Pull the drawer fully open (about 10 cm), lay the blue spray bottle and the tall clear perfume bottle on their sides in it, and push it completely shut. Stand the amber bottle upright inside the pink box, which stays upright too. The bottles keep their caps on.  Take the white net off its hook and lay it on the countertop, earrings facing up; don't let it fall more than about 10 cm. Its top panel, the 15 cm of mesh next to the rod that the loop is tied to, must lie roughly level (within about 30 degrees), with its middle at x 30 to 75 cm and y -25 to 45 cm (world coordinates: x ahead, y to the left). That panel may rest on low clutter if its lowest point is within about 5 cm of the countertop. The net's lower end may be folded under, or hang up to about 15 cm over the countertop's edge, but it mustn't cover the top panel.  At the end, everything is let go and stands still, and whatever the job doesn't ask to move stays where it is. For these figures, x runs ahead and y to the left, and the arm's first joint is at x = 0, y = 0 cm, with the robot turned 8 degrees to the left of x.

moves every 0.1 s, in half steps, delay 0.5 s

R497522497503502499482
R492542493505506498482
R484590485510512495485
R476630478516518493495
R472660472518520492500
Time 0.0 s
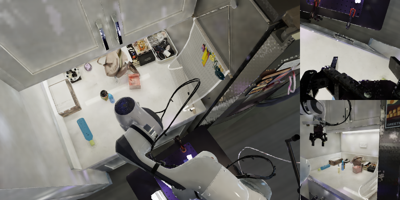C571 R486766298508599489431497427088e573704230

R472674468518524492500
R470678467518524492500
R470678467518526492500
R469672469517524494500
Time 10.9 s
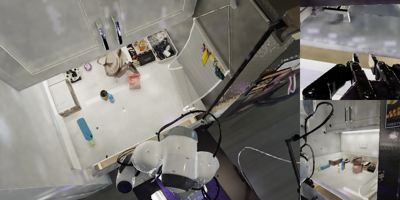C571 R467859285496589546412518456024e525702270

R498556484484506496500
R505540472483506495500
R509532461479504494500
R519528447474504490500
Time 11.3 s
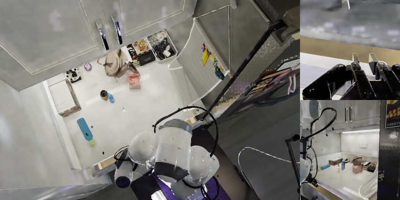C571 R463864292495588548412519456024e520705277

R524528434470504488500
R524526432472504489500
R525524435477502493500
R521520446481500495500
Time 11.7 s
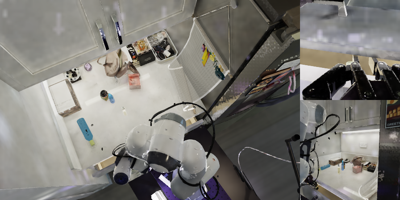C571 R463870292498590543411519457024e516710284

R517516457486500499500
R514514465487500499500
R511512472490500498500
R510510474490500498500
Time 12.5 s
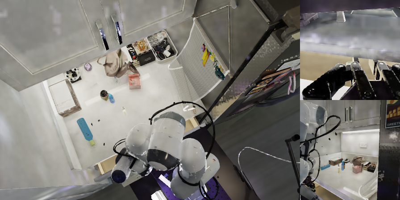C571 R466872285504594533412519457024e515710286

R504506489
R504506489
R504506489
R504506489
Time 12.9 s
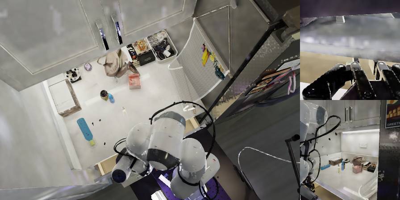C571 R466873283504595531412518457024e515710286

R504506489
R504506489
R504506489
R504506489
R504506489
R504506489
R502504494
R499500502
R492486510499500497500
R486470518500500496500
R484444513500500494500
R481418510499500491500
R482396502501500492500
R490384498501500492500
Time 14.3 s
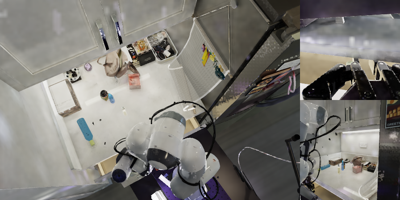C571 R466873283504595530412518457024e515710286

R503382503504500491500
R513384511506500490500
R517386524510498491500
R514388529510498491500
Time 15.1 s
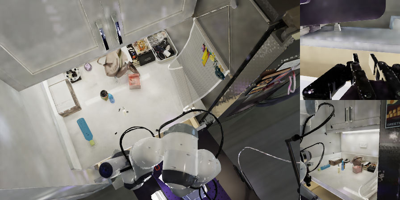C571 R463854275515598514412520457024e528701267

R541398621479574522534
R545396633472586528524
R547396639466592532514
R545396638464596533500
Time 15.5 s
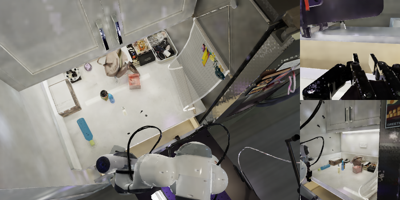C571 R464842279516598509409518463026e538697252

R542396634461596534500
R535392630458596535500
R525400628458594535500
R517410627458592535500
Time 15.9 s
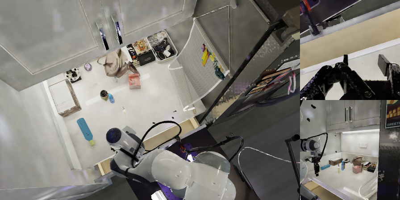C571 R469830299502600492400502503060e546697247

R502438621458588531500
R488466618458584531500
R479490614459580529500
R474504616459576529500
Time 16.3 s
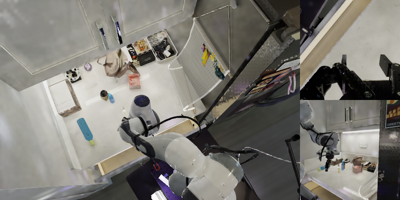C571 R477819321474594480416489553060e550697249

R474508604465562523500
R476504589474550518500
R479496560483530511500
R479486537489516506500
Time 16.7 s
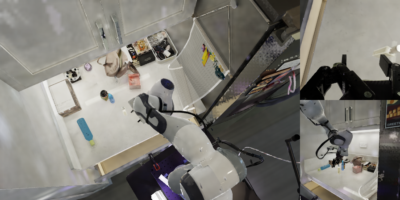C571 R479813337451585481446488583060e550696254

R481478521494508504500
R483474515497504503500
R484472513
R487474512
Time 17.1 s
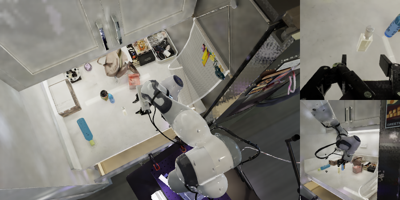C571 R478817351436576487478498597060e547697267

R488478508
R491484501
R494490493
R497496490
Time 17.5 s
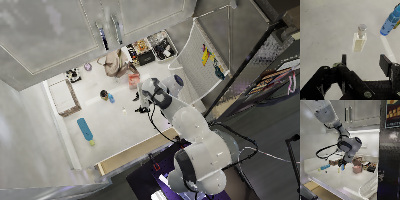C571 R477817353435575488480499598060e547697269

R501498492
R504498495
R504500495
R503500497
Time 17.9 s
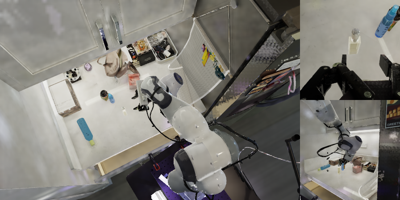C571 R476815355434574489482499598060e546697269

hold
hold
hold
R491508496
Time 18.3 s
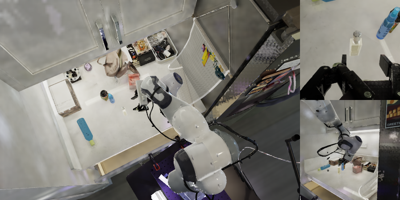C571 R475815354434574487481500598060e547697269

R480520492
R458542488500498500500
R441566486
R432584488
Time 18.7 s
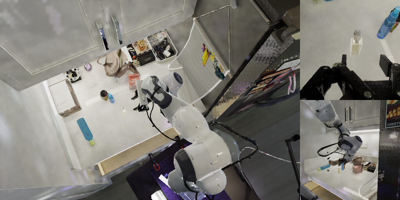C571 R476815354434574487481500598060e546697270

R431594495
R440588500
R448578507
R462558515
R472544517506502500500
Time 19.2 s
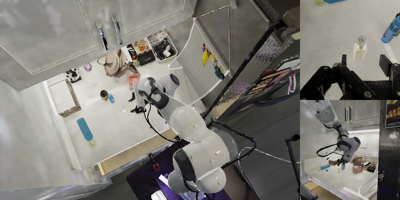C571 R469819350434574485479501598060e544698272

R484530519506502500500
R489522517507502498500
R493518517507502498500
R494516515507504498500
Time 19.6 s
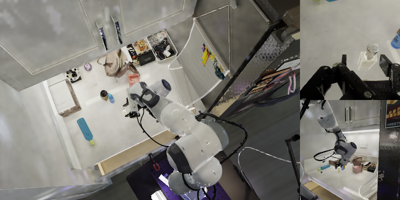C571 R462829348434574483478502598060e540700279

R495516513505504498500
R495518513504502500500
R494516509504502500460
R497512507502502501460
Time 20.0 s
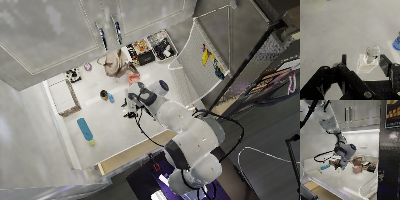C571 R460830348434574483478502597060e538701281

R498508506502502501460
R500502504500500500460
R501498503500500500463
R502496501500500500466
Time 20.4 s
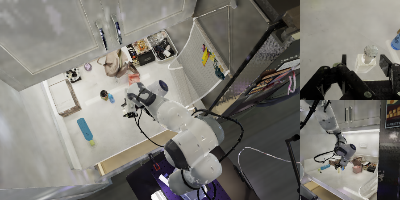C571 R460831349435574485478501598058e538701282

R503496499500500500466
R503496499500500500466
hold
hold
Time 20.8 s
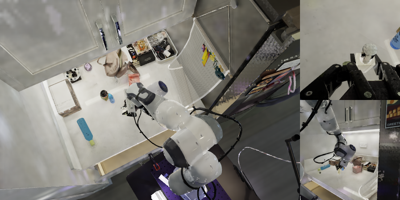C571 R459833350435574486479500598034e537702283

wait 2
R501482496
R502466494
R503450493
R504438489
R506448485
R505464481
R507480477494498500490
R508492475494498500490
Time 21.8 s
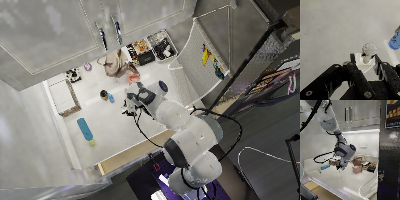C571 R459831351435574487479499598034e538701282

R508494475494498500490
R507494477494498500490
R507492481
R504492489
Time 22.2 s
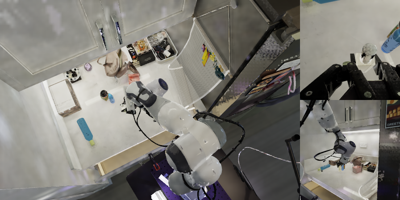C571 R459825352434575489480497598033e539700279

R504494495
R503496499
hold
hold
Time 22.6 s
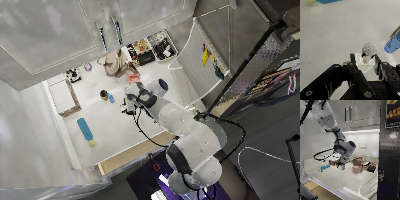C571 R459825350435575487479499598033e540700278

hold
hold
hold
hold
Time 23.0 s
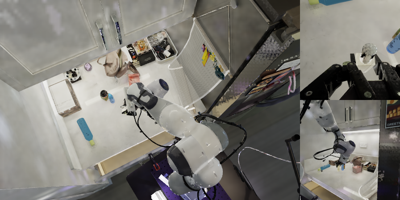C571 R460824349435574486479500598033e540699276

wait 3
R506500474501484496490
R514496448505470493490
R527490408509446488490
R539482378514430486490
R546476359517420485490
R547472353518418486490
R547472351518416486490
R547472353518416486490
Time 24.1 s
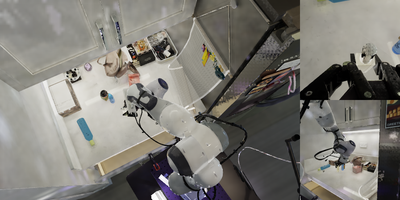C571 R461825345438576480470500595033e541699275

R532480358521412485490
R515488362521406485490
R482500364522398483490
R457510367520390482490
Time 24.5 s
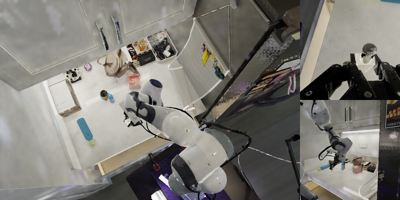C571 R469822323460583461431501573033e544697266

R436516372521384480490
R421516377518382481490
R427534396513396484490
R435550413510412487490
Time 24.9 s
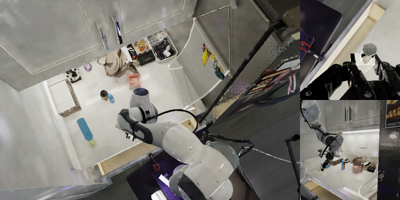C571 R473821304485588456408504540033e546696257

R464580445507442494490
R482602469506468500490
R488612491506484507490
R495614502509490510490
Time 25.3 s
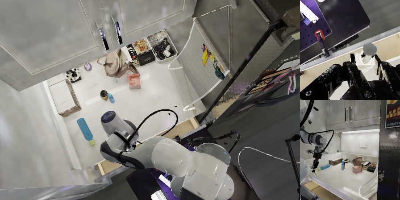C571 R467823282523593472404517479033e542697255

R493606508510492513490
R487598510510494513490
R484588513512496513490
R483582515511496515490
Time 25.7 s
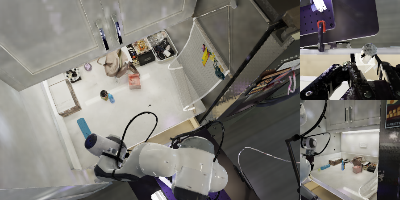C571 R465834276533593484412524459033e534698260

R479572515513494516490
R478564513515494517490
R476558512517494517490
R475554509517494517490
